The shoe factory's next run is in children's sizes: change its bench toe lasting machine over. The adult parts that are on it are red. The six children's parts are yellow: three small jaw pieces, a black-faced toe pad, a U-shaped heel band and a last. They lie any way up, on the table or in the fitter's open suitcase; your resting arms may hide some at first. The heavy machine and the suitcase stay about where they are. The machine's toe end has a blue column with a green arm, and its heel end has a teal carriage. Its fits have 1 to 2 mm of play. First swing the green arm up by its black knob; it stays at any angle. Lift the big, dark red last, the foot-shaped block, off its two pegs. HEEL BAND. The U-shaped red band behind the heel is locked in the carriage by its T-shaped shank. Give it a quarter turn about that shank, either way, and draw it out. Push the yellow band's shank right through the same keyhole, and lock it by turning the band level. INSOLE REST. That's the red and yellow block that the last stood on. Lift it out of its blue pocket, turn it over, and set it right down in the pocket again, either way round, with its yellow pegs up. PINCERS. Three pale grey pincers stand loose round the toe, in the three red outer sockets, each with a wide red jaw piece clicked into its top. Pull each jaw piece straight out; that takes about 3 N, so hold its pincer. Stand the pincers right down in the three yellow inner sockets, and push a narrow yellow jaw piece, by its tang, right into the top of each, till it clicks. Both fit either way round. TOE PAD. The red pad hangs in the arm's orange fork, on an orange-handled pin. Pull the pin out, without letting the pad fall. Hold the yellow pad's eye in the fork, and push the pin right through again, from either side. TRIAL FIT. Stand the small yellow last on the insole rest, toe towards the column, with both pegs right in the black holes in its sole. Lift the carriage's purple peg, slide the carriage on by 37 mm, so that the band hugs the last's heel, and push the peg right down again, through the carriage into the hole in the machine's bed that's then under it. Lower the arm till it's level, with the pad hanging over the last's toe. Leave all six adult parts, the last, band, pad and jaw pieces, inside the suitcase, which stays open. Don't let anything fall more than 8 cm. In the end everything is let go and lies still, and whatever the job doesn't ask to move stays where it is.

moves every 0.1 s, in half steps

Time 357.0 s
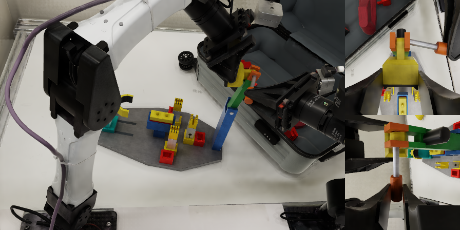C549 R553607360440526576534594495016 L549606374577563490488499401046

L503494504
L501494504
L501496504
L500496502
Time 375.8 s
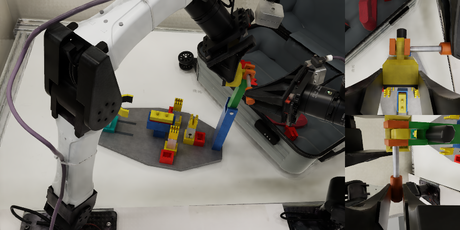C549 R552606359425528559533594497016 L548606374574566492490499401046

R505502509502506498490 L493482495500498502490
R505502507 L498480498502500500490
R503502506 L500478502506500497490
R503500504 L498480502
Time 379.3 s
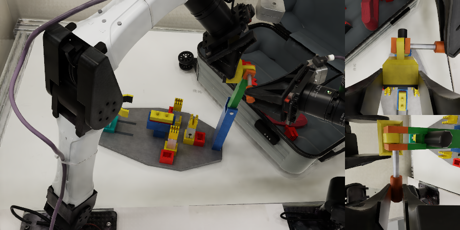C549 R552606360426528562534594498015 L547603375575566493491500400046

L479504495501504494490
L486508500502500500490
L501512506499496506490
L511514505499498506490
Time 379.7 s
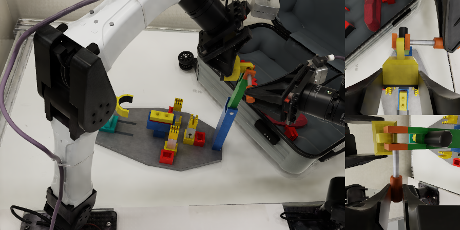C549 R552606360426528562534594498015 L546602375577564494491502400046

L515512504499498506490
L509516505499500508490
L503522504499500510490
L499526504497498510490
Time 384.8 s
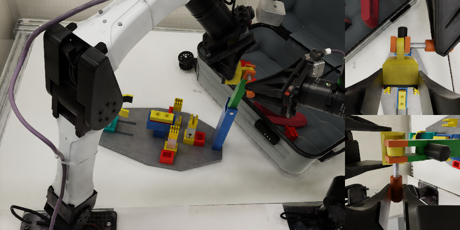C549 R553606364424529558534594498015 L547604375573568494492500400046

R494482529506498503490
R496484533506502503490
R498486543508506503490
R502484542508510503490
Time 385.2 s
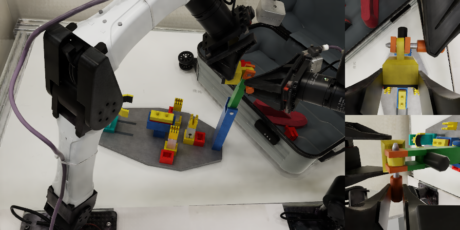C549 R553606367424529558534594497016 L547604375573568494492500400046

R502484534510510503490
R504484528510510503490
R506484527510510503490
R503484526510510503490
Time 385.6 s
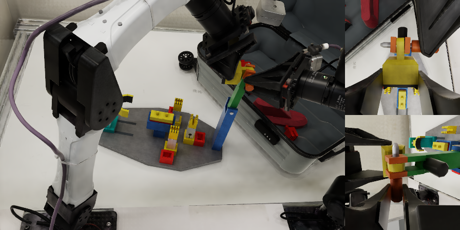C549 R553606368425529559534594497016 L547604375573568494492500400046

R503484526510510501490
R504492518506508501490
R506500511504508499490
R503500510504506499490
R503500506502504500490
R503500508
R503500508504506499490
R503500508
R505500509502506500490
R505500509502506500490
R505500509504506499490
R503500508
R503500508
R503500508
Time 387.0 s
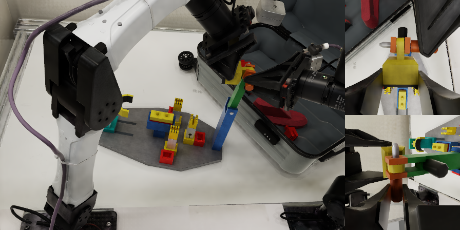C549 R553606368425529560534594497016 L547604375574567494492500400046

R503500508
R503500508
R503500506
R503500506
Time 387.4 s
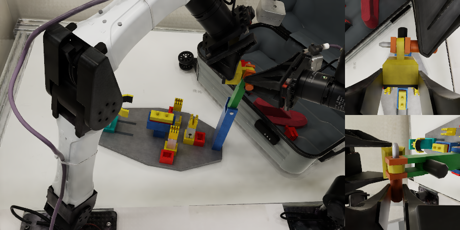C549 R553606369425529560534594497016 L547604375574567494491500400046

R503500506
R503500504
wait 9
R500500502500500500525
R500500502500500500525
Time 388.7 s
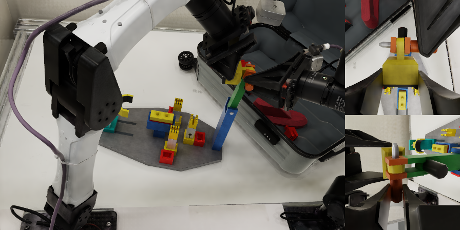C549 R554607369427530562535594497027 L547604375574567494491500400046

R514498486498498498523
R521480459498488500500
R535470443498486502500 L498500500500498500524
R548470433496486501500 L498502500500498500524
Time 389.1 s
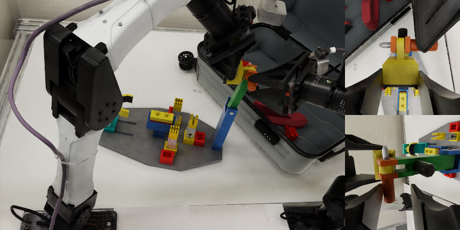C549 R557609369430531564537593495040 L548604375574567494491501400046

R539468440497488504500 L470502488496504501523
R522466453497488506500 L437508466486510504500
R500458466500486512500 L408512462483510506500
R489446475504486516500 L396510461481510509500
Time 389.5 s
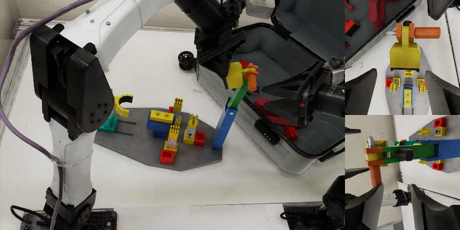C549 R564612364433538564542590491040 L541601377577564497491506401069

R485436478509486519500 L387514468481502513500
R483430478509484521500 L384520477482496515500
R481428478511484523500 L369542503479474527500
R481428476511484523500 L360560522477452539500
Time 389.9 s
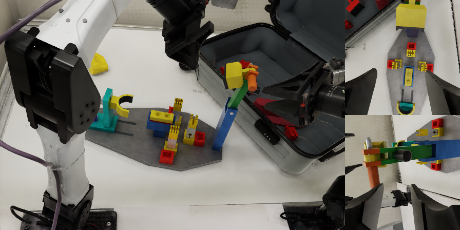C549 R565611364434538565542590490040 L525601380575566504499506400069

R481432476509484521500 L358578559480426549500
R481440480509486519500 L356592589485406554500
R484460484504488516500 L361606611487386554500
R488484487501490508500 L363612627491370552500
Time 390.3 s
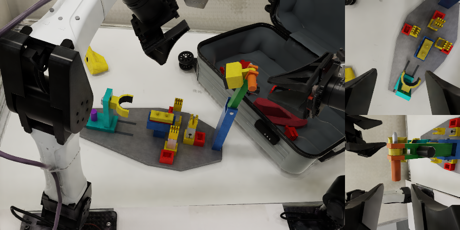C549 R563603363429529564535594497040 L507612393553580528538507408069

R492500489499492504500 L368604628500358542506
R495504495 L372594630511350535506
R498508498 L378586629525346525507
R500510502 L381578627539342517500
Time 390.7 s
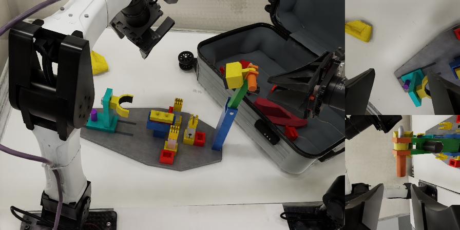C549 R562602362426527561533594498040 L492624412513582555584521449076

R503512504 L387572622553346505500
R503512504 L393566619566350497500
R503512504 L401576610570366493500
R500512502 L407582603569382491500
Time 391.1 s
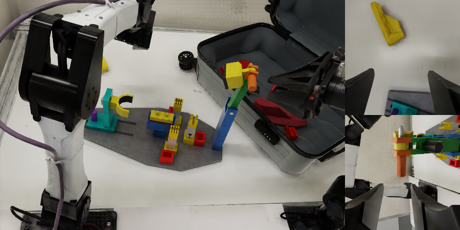C549 R562602362426527561533594498040 L480635428473565571596524514077

R500512502 L416602586552412493500
R500512502 L425616570534438498500
R500510502 L440614550514466502500
R500506502 L454608532501486504500
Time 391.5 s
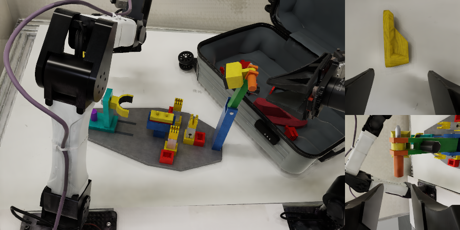C549 R562603362426528561533594497040 L472650440457554572589515542077

L462592519495494505500
L467582512491496505500
L470576504489496508500
L471576494483496508500
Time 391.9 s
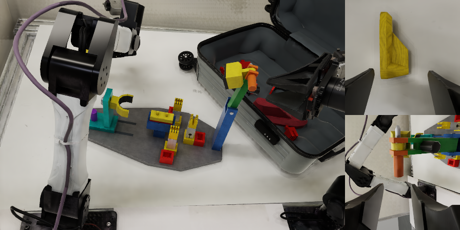C549 R562603362426528561534594497040 L469657444456553573589513544077

L476564487483496510500
L480552483483496508500
L483544480485496508500
L485542480485496508500
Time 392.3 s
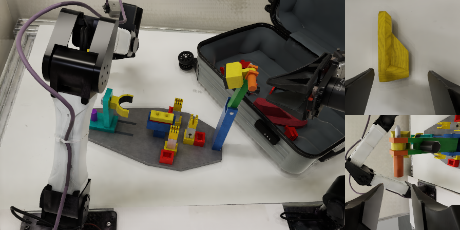C549 R562603362426528561534594497040 L468659445456553573589513544077

L483542478483496508500
L483544476483496508500
L483542478483496508500
L485534478485496508500
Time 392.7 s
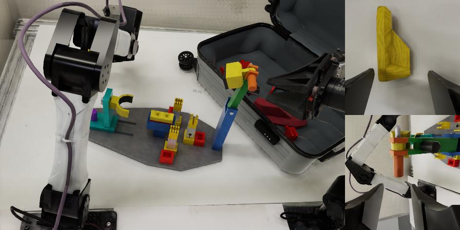C549 R562603362426528561534594497040 L467663444456555571589516543077

L488520483489496508500
L492506489495496505500
L495498495
L498496498
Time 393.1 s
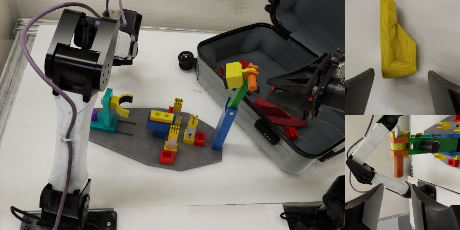C549 R562603362426528561534594497040 L466665442453557568588520544077

L500496500
L502496502
L503496504
L503496504
L503496504
L503496504
L503496504
L502496502
R497514496512490482500 L500498512508502497500
R495526495524478465500 L495502521511502494500
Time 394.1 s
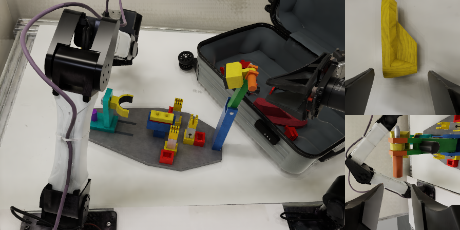C549 R562604362426529561536593499040 L466665442453556568587520545077

R498524488543462446500 L489514524511502494500
R502512482558448434500 L485526524508502497500
R511478478574434434500 L484540518
R515454478586424436500 L489546511498504498500
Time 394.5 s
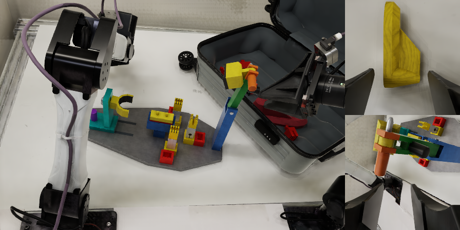C549 R562608362425541552560575527040 L463668444452555568587518547077

R520448483591420440500 L495534509
R522450483591418440500 L501518508
R520448485589416444504 L503506510502506498500
R521446487590416448500 L505502509504506497500
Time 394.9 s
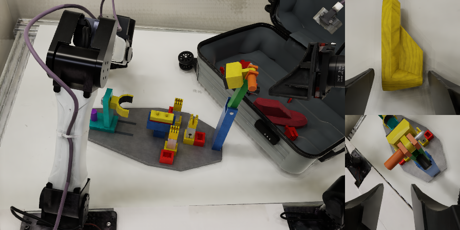C549 R565602362421545542559538571042 L462671444452556568587518546077

R517440488591414456506 L505504507
R515440488592414460500 L503504508
R509434489592412464505 L503504506
R505430491593412468500 L501504504
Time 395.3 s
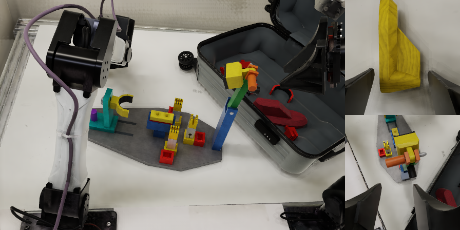C549 R567595364418547533536499593047 L462671445454555569588517545077

R499428492593412474500 L500504502500502500460
R493428495594412478500 L502504500498500500460
R485426494595414484505 L502504498498500500460
R477422495597414487505 L502504498498500500460
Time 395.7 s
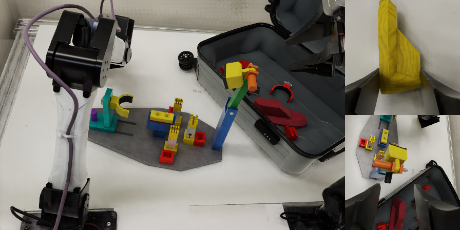C549 R566586368415548521498456590050 L462671445454555570588517545054

R463426497594418492500 L501474496496500501460
R454430500592420494500 L501442496494500501460
R443436510583432499500 L501420492492500501490
R436438517575444504500 L500398488492500501490
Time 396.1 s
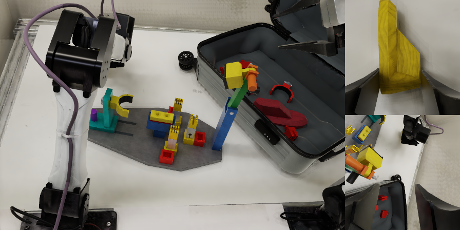C549 R559579374413548512467427560053 L462670445454557568588519544054

R424468520557456503500 L514370484496504497490
R415490527544468500500 L529342488501510494490
R414504521527480503500 L558314484510518481490
R419514517514490502500 L580300477512524470490
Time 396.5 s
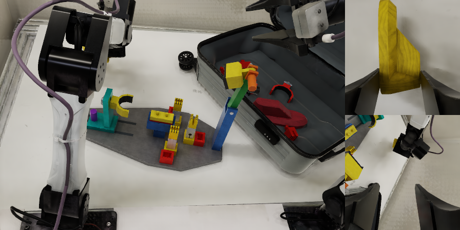C549 R546580378413549504456418536053 L465656442459563566591518538054

R436516504504496503500 L610304459511536460490
R445514497500498502500 L630314447510546454490
R460512491498498502500 L640334427506552451490
R470510486496496501500 L644348414504554451490
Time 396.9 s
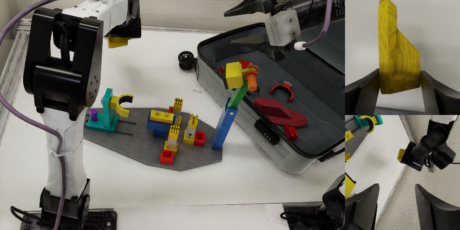C549 R538584378413549502454418533053 L481634435487567573598500518054

R482506488 L642358401502556451490
R489498489 L641360393501558449490
R495496491 L633362380499558450490
R497494490 L626360370499558450490
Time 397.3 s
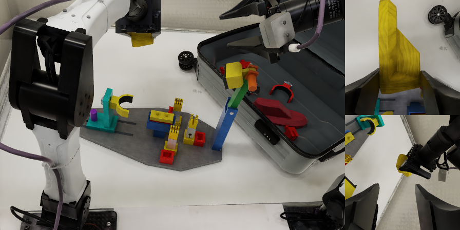C549 R536585378413550501454418534053 L499621421519569570598480493054

R496492488 L619366361500558452490
R496494488 L612372354498558452490
R497494490 L601378348496558454490
R499492494 L590380343494558454490
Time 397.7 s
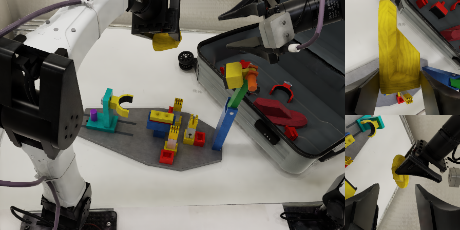C549 R536585378413550501454418534053 L512610406546565560589464472054

R501494496 L576382341494554456490
R501494496 L566382340497554458490
R502494498 L552390356499546464490
R502494498 L540400374502540469490
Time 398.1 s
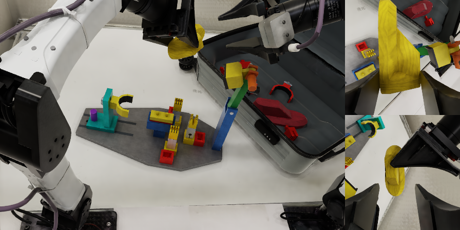C549 R536585377413549500454419535053 L521599387568559545574449456054

R502494498 L526418408505528477490
R502494498 L517432433506520483490
R502494498 L512446454506514487490
R502494498 L509450464506510487490
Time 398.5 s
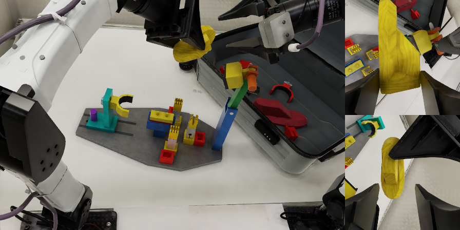C549 R536585377413549500454419535053 L523594379574555538567444450054

R502494498 L508454469509508489490
R502494498 L508454471509508489490
R502496498 L508454471509508489490
L508456471509508489490
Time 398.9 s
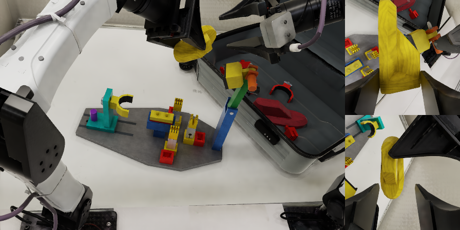C549 R536585377413549501454418535053 L523593378576554538565444449054

L507458475507508491490
L506466481505504493490
L503482492
hold
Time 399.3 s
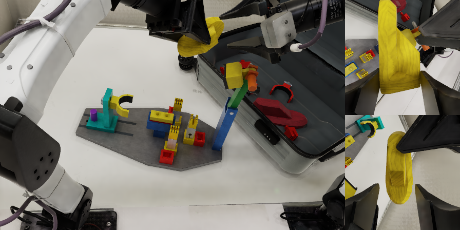C549 R536585377413549501454418534053 L524587374579548538561444444054

L499512504
L499512504
L499512504
L499512506
L499510506
L499510506
L499510506
L499508504
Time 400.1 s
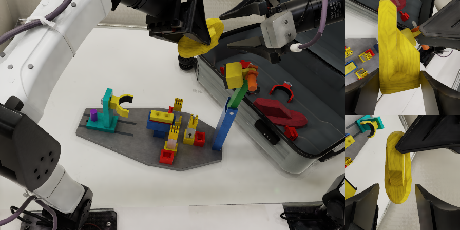C549 R536585377413549501454418534053 L524587374579549537561443445054

L499508504
L498506502
L498506502
L498504502
hold
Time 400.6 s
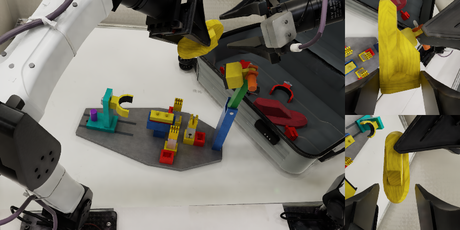C549 R536584377413549501454418534053 L524588374579550537561443445054

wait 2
R488504502498502502500
R478508503499504504500
R468516502
R464526505496504501500
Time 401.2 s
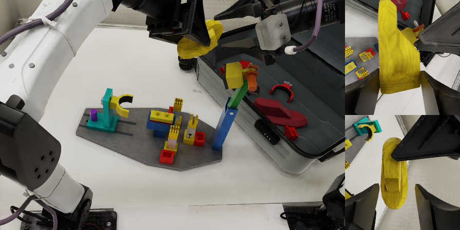C549 R533585376412547500455417533053 L524588374578550537562443446054

R468526504496504499493
R470530504496504497493
R479532507493504495494
R487534510493504493500
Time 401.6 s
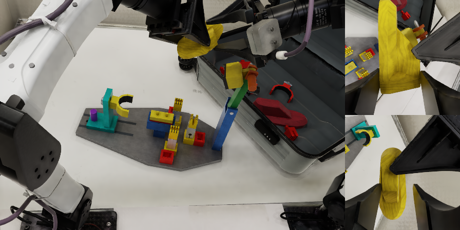C549 R529586374411546499456416532047 L524588374578550537562443446054

R494528515493506493500
R496524513493506495500
R498524512493506495500
R498524512493506495500
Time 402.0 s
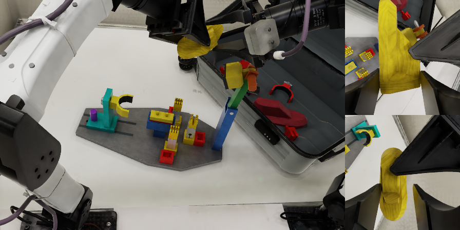C549 R529586375411546499456416533047 L524588374578550537562443446054

R497522510493504495500
R497518508495504495500
R501508506498502498460
R502502502500502500460
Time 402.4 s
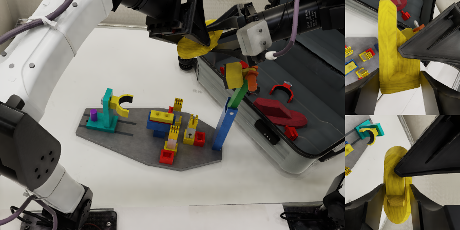C549 R528589376413549499454419536035 L524588374578550537562443446054

R504498499500500500465
R502494500500500502477
R504494497500500502477
R502494498500500502477
R502494498
R502494498
R502494498
R501496496
R501496496
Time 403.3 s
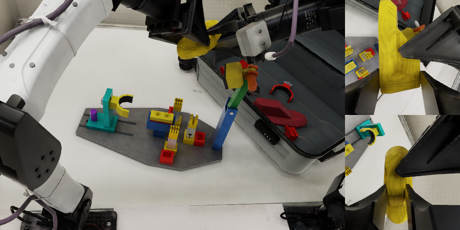C549 R528590376413549499454419536024 L524588375578550537562443446054

R502496498
R502496498
R502496498
R501496496
R502496498
R502496498
R502496498
R502496498
R502496498 L500498500502502500516
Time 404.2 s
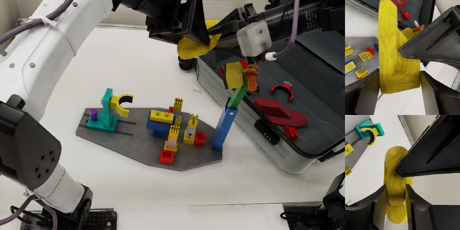C549 R528590376413549500455418536024 L524588374578550537562443446054

L500498500502500500516
L482498484500506502516
L462496469497510506500
R496498501 L439482452495510505500
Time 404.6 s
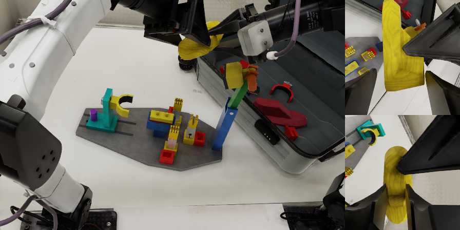C549 R529590376413549500455419537024 L522588374579550536561444444069

R496498501 L423462437494508503500
R496498501 L417460452494502503500
L421466464492496503500
L413478485497480506500
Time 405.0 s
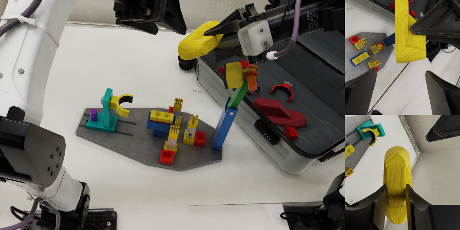C549 R529590376413549500455419537024 L509580372576550542565448444070

R498498502 L404488505499466510500
R499510506483514492490 L382506536499444510500
R499522510462528485490 L362514556502430512500
R486550520432552475490 L352522556502424512500
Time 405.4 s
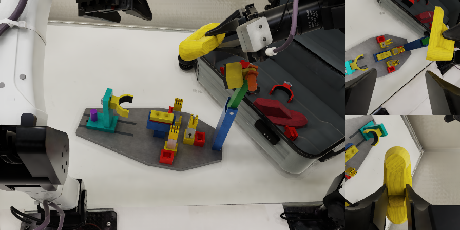C549 R529590376414550500455423545024 L490580378560551562580453462070

R472576530411572465490 L348530554502422512500
R456606530396590459490 L366530540497432508500
R449624527391602454490 L384526525497440504500
R444626519399606457490 L421516510496458501500
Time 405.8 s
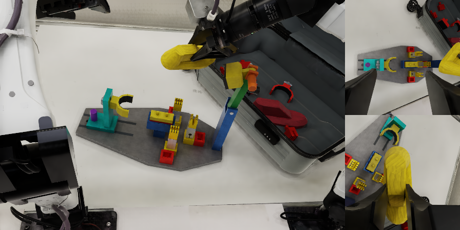C549 R520604381425566503468460586024 L470584384534553577590458490070

R441618514410606459490 L447510499496470497500
R445608509431592469490 L476514501502496502500
R447596509448578477490 L491524507509518509500
R459592507470554484490 L485564510511536521500
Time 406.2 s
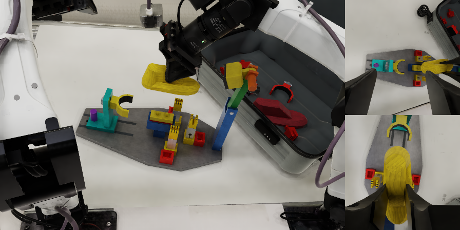C549 R511621381438578505501495600024 L465587384529553579592461492070

R461582511483538490490 L477592511514548530500
R469558512496522497490 L468624500517554534493
R479546511500514500490 L465636493519558536493
R487548508502508498490 L467638482527558533486
